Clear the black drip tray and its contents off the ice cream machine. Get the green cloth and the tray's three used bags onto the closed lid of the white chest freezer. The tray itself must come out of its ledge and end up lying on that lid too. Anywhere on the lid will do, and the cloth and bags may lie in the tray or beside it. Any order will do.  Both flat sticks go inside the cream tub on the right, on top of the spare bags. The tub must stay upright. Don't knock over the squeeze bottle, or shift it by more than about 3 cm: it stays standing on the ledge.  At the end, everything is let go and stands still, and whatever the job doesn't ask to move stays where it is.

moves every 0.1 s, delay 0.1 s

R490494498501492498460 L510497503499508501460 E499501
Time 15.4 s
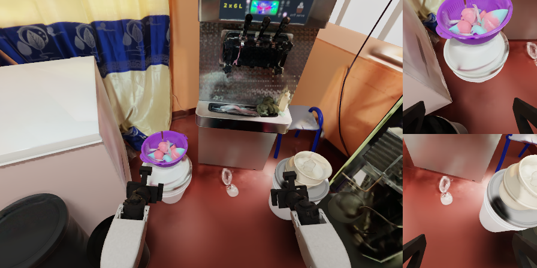C544 R586688361508562578599484502090e581653210 L445683366494562578599513496089e446654216 E500544

R481488497502485496460 L522497504497516502460
R478484496502481495470 L524493508496520503470
R486485496502482494490 L517491509496518504491
R485484497502482494500 L517491509497518504500
R482484496502482494500 L521493508497519504500
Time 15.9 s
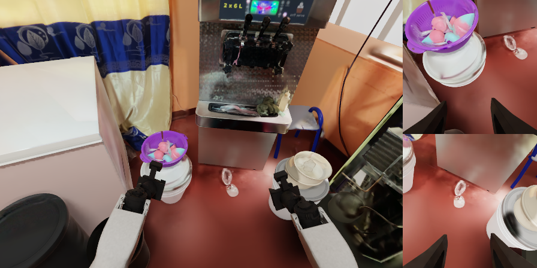C544 R573682359488560579593478530045e593651209 L458679369517565574593514466044e433651222 E500544

R480484497503481494500 L521494507497519504500
R481482498503481494500 L519493509497519504500
R483481499503482494500 L517491510497518504500
R483481500503482495500 L518491511498519504500
R481481500503482495500 L519491510498519504500
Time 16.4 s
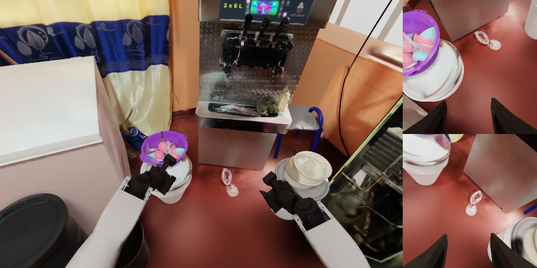C544 R560675356467559573575470558045e609645213 L472675372537570561576515436044e419644236 E500544

R480482499503481495500 L518492510497518504500
R481481499503482495500 L518491511497518504500
R482481500503482494500 L519490511498518504500
R481481500503482494500 L519490511498519503500
R480480500503481495500 L519491511498519503500
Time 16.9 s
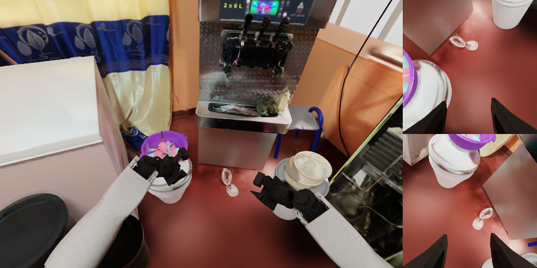C544 R547669353449561561549463579045e620639222 L484671375552575542549514414044e413636253 E500544

R481480501504482495500 L519491512498518504500
R481480501504482495500 L520490512498518504500
R490487502502489497500 L522490511497518503500
R499492504501497499500 L522490512497518503500
R504497504 L515493508499511501500
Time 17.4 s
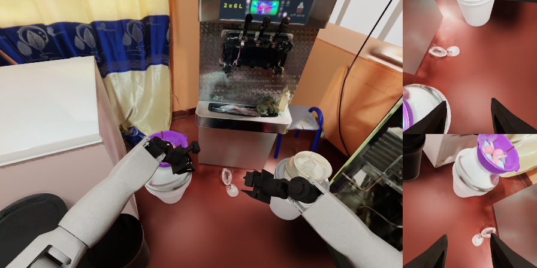C544 R539662352439562550527457586045e625635231 L494668379558579519518511402044e415627270 E500544

R503500501 L514494507499510501500
R503501501 L514498502498511502500
R502501500 L514502502497511503500
L512497503499507501500
L510496503499506501500
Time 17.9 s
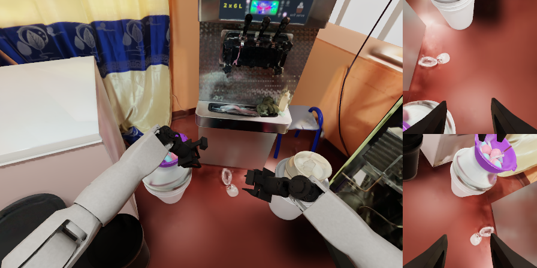C544 R540662352440562550527457586045e625635231 L501665382559580509502509400044e420623280 E500544

L507500501499506502500
L506503500499506502500
L507502500498506501500
L509501500498506501500
L509500501499506501500
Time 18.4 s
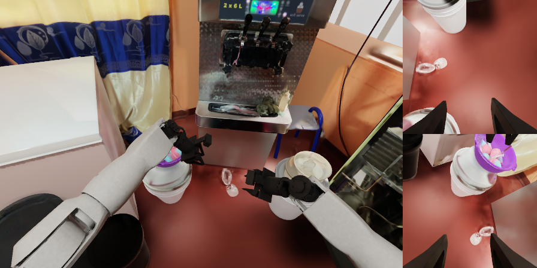C544 R540662352440562550527457586045e625635231 L504664383559581502492508401044e424620284 E500544

L507500500499505501500
L503502499499503501500
L501504498
L499505497
L500505497
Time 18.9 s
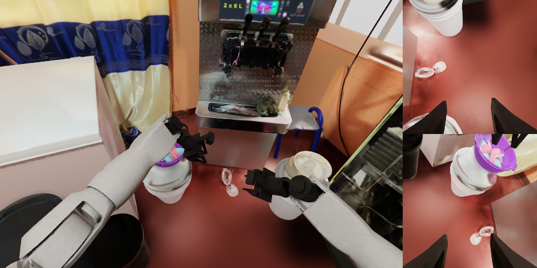C544 R540662352440562550527457586045e625635231 L505663383559581499488508401044e427618287 E500544

L500505497
L500505497
L500503497
L500501498
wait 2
B505499500
B510499499
B515498499
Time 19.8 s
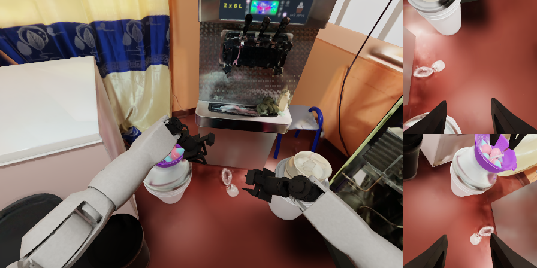C544 R540662353440562550527457586045e625635232 L505664383558581498488507401044e427619288 E500544

B518497499
B520497499
B520496499
B520496499
B520496499
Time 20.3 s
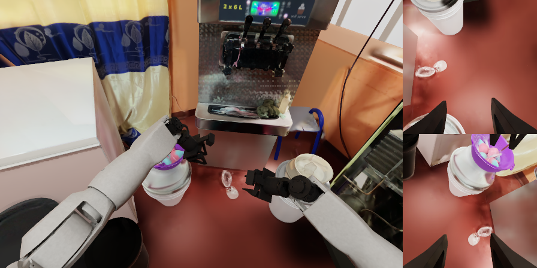C544 R540665352439562549527457586045e626638231 L505667382558581499488507401044e427622285 E500544

B520496499
B520497499
B520497499
B520496499
B520496499
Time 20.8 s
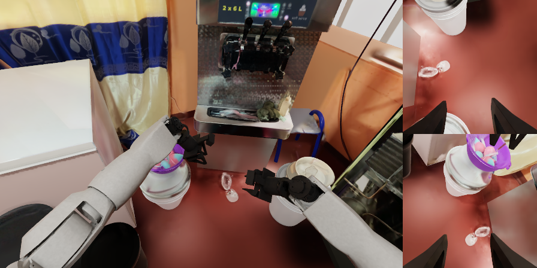C544 R539661352439562549526457586045e626634231 L505663382558581499489507401044e427618285 E500544

B519496499
B519496499
B519496499
B520496499
B520496499
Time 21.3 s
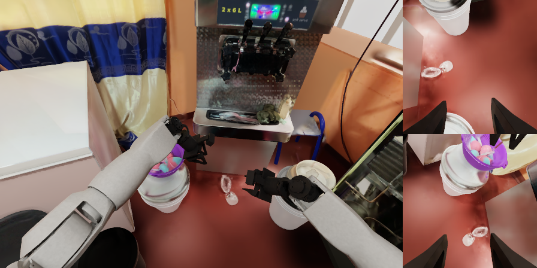C544 R540662351439562549526457586045e626635231 L505663381558581499488507401044e428618285 E500544

B520496499
B520496499
B520496499
B520496499
B520497499
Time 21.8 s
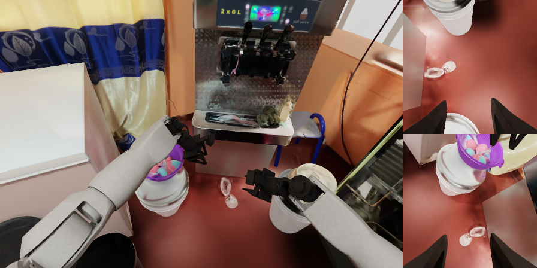C545 R539664351439562549526457586045e626637231 L505666381558581499488507401044e427621284 E500544

B520497499
B520497499
B520496499
B520496499
B520496499
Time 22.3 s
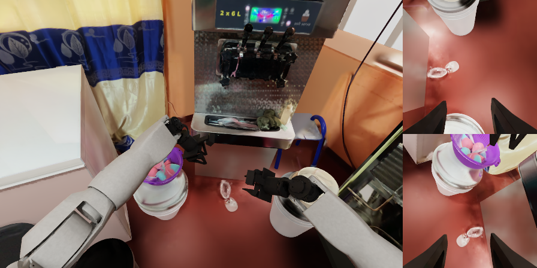C544 R544663354439562550527457586045e630636233 L510665384558581499488507401044e432620288 E500544

B519496499
B519496499
B519496499
B520496499
B520496499
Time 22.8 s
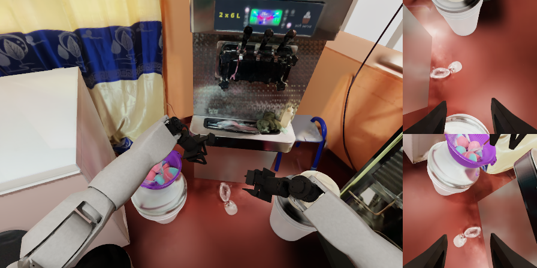C545 R537664351439562549526457587045e624637231 L502666381558581499489507401044e425621284 E500544

B520496499
B520496499
B520496498
B520496499
B520496499
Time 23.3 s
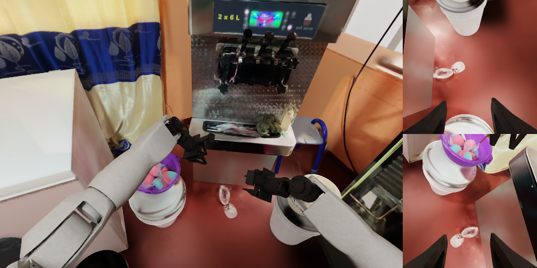C545 R542664349439562549526457587045e629637229 L507666379558581499489507401044e429621282 E500544

B520496499
B520496499
B520496499
B520497499
B520497499
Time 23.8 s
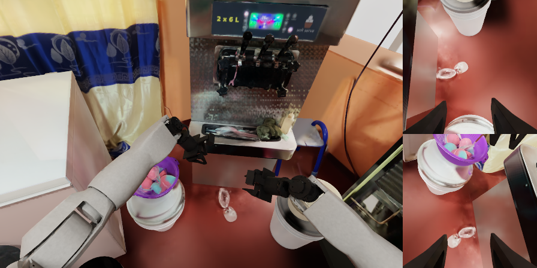C544 R540661352439562549526457587045e627634232 L505663382558581499489507401044e428618285 E500544

B519497499
B519496499
B519496499
B520496499
B520496499
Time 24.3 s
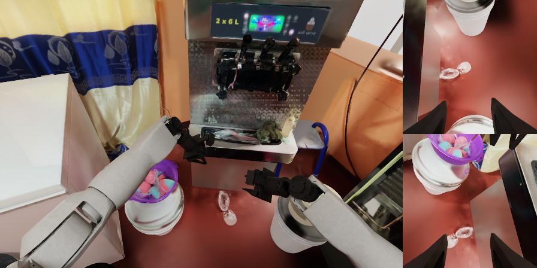C545 R544666350439562549526457586045e630639229 L509668380558581499488507401044e431623283 E500544

B520496499
B520496499
B520496499
B520496499
B520496498
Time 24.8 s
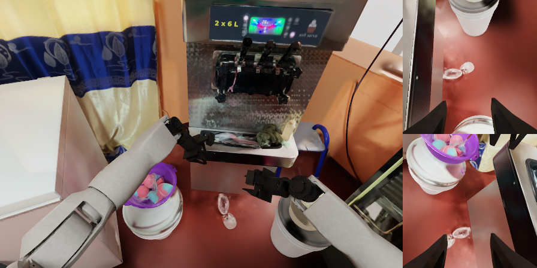C545 R541664348440562550527457586045e626637227 L506665379558581498488507401044e428620283 E500544

B520496498
B520496499
B520496499
B520496499
B520496499
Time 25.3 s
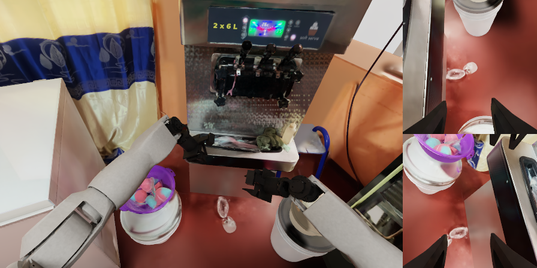C545 R539663351439562549526457586045e626636230 L505665381558581499489507401044e427620284 E500544

B520497499
B519497499
B519497499
B519496499
B520496499
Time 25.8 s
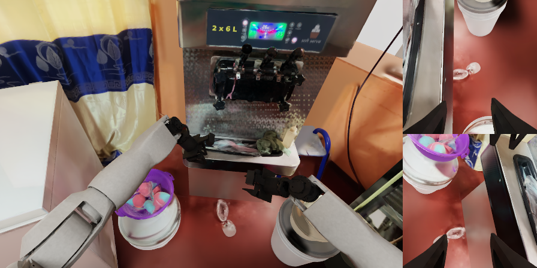C544 R541661352439562549526457586045e627633232 L506662382558581499489507401044e428617286 E500544

B520496499
B520496499
B520496499
B520496499
B520496499
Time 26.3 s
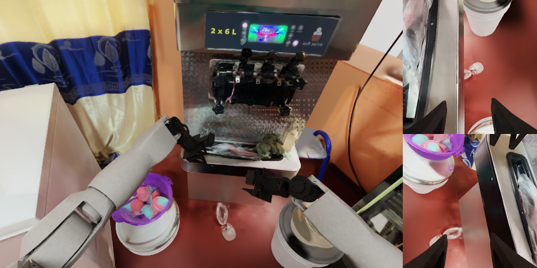C544 R540662351439562550527457586045e626635230 L505664381558581499488507401044e427619285 E500544

B520496499
B520496499
B520496499
B520496499
B520496499
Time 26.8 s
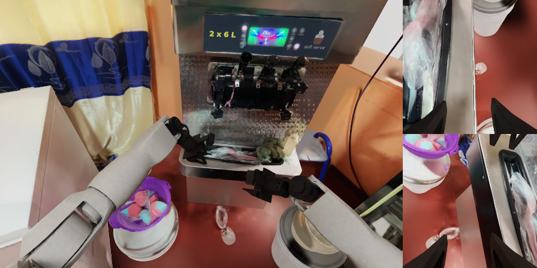C543 R544659353439562549526457587045e631632233 L509661383558581499489507401044e432616286 E500544

B520496499
B520497499
B519497499
B519497499
B519496499
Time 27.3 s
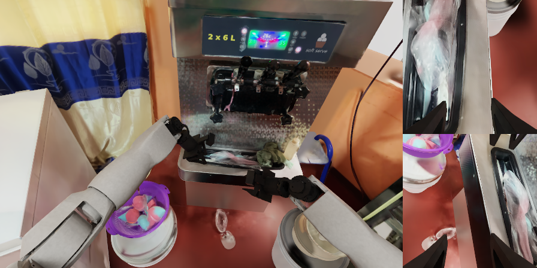C544 R539661353439562550527457586045e625634233 L504663384558581499488507401044e426618287 E500544

B520496498
B520496499
B520496499
B520496499
B520496499
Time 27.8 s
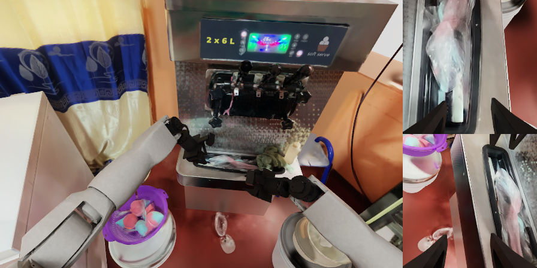C544 R542665355439562549526457586045e628638234 L507667385558581499488507401044e430622288 E500544

B515497499
B510498499
B505498500
hold
hold
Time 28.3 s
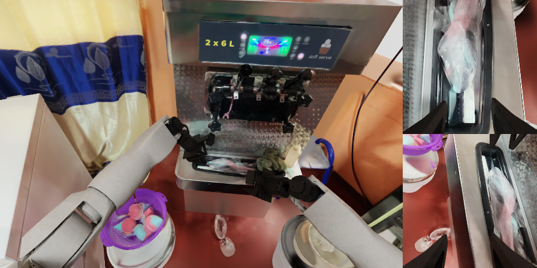C544 R544661356439562549526457587045e632634236 L509663385558581499489507401044e433618288 E500544

hold
L502507503
L505514506500499501500
L507519508
L510519507
L510515507
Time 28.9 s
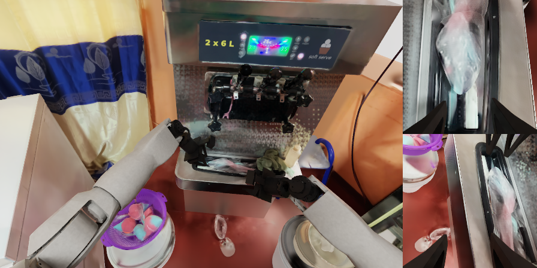C544 R544661356439562549526457587045e632634236 L511670387557582499490506401044e436619289 E500544

L509513506501499500500
L508512503
L508512501
L505508500
L506506500
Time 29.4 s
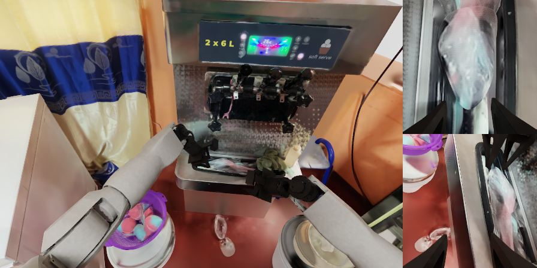C544 R544661356439562549526457587045e632634236 L514675389557582500491507401044e441619290 E500544

L506506500
L506507500
L505505499
L506504499
L507504499
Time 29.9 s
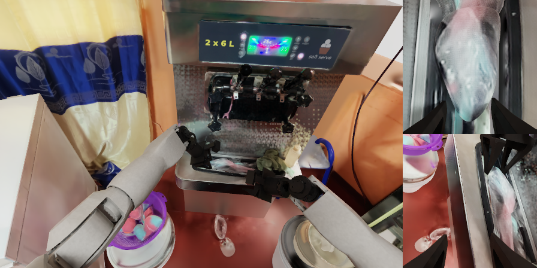C544 R544661356439562549526457587045e632634236 L516677389557582501491507401044e443620290 E500544

L508505499
L506503499
L503502499
hold
hold
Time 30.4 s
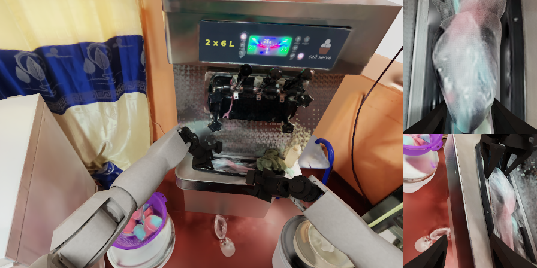C544 R544661356439562549526457587045e632634236 L518678389557582501491507401044e444620291 E500544

hold
L500501500500500500495
L500500500500500500495
L500500500500500500492
L501500500500500500492
L501500500500500500492
L500499500500500500492
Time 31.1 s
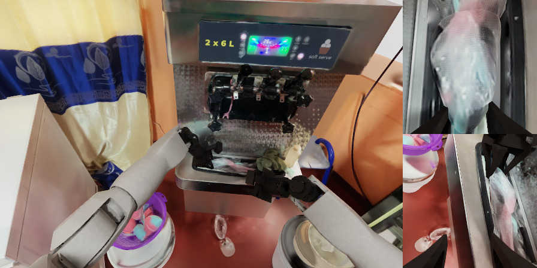C544 R544661356439562549526457587045e632634236 L517678389557582501491507401033e444620290 E500544

L500500500500500500495
L500500500500500500495
L500500500500500500506
hold
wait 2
L496485500
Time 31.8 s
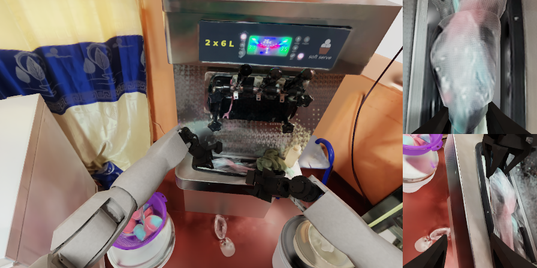C544 R544661356439562549526457587045e632634236 L518678389557582501491507401033e444620290 E500544

L491471501
L487462501
L486473505
R488503505499499499500 L477482505500498499500
R476506510498498497500 L470488502
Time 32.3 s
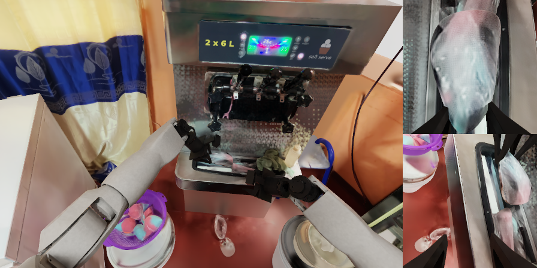C544 R544663356439563548525458587045e630635238 L513667390558582502491508401033e438618290 E500544

R467505514497497497500 L464492499
R464499516498497498500 L458495500499498499500
R467499518498498498500 L456496501
R469503518497498497500 L458497500499498499500
R472504522495497498500 L461496500
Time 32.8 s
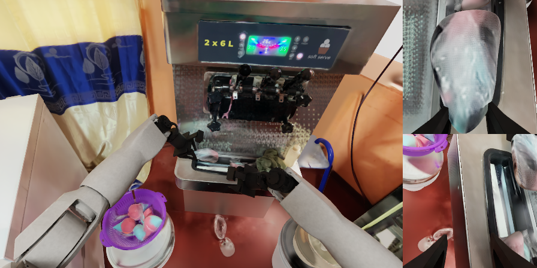C544 R529667362442570542519462590045e621636250 L495664390559581502494507400033e428617287 E500544

R474503527494496499500 L462494500500498499500
R482501534493497501500 L461495500
R488499536491498502500 L460495500499498499500
R493500536490498503500 L474497499
R496500533491498502500 L489499500
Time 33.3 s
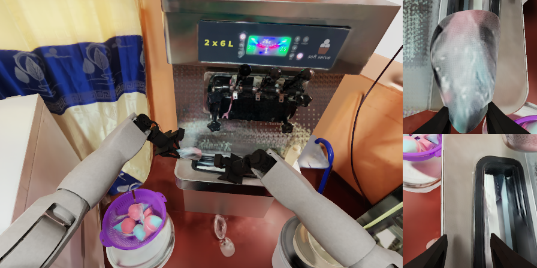C544 R522671375439575527514477596045e609634266 L478661391560580504497508400033e421615284 E500544

R496499524494498502500 L498500499
R496501517494499500500 L503500498
R497503514493499499500 L502499498
R497505512493499499500 L502499498
R496502511495499500500
